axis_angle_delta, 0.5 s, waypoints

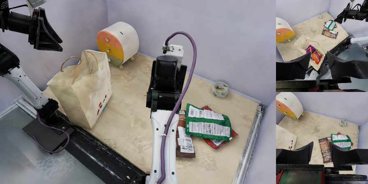R 293 -166 343, 88 32 -36, 34 -94 0, 61. L 116 187 467, 71 -57 -41, -59 -80 11, 60. Camera -184 -364 819, 56 39 -73, 58 -82 0

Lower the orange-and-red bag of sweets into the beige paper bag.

right position: 0.0 0.0 0.0; rotation: 0.74 0.54 -0.41 0.1; gripper: 5.9
left position: -0.2 -0.1 -0.2; rotation: 0.25 0.53 -0.81 0.7; gripper: 6.0
